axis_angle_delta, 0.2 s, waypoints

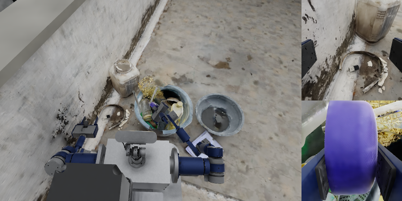R 566 -98 263, 73 20 -65, 64 -54 55, 35. L 384 394 367, 93 0 -38, 1 -100 3, 86. Camera -182 -49 1554, 53 0 -85, 3 -100 2

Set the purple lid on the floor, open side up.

right position: -1.4 0.6 3.6; rotation: -0.14 -0.96 0.25 1.5; gripper: 0.0
left position: 0.0 0.0 0.0; rotation: 0.07 0.06 1.00 0.1
